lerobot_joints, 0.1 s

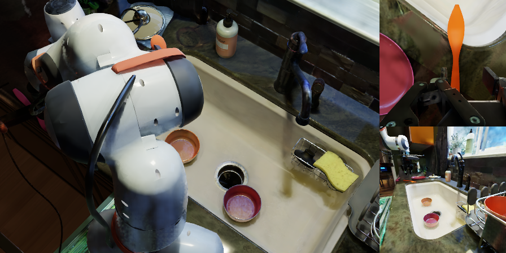R joints 29 8 36 -133 -9 138 -60, 228 463 93, 2 -2 -100, -77 -64 -1, 53. Camera -112 -182 1098, 38 32 -87, 65 -76 0
{"j1.pos": 28.6, "j2.pos": 7.6, "j3.pos": 35.7, "j4.pos": -132.5, "j5.pos": -9.3, "j6.pos": 138.0, "j7.pos": -59.8, "grip.pos": 60}

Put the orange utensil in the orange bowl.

{"j1.pos": 30.5, "j2.pos": 15.6, "j3.pos": 33.2, "j4.pos": -132.5, "j5.pos": -15.7, "j6.pos": 144.7, "j7.pos": -55.0, "grip.pos": 60}
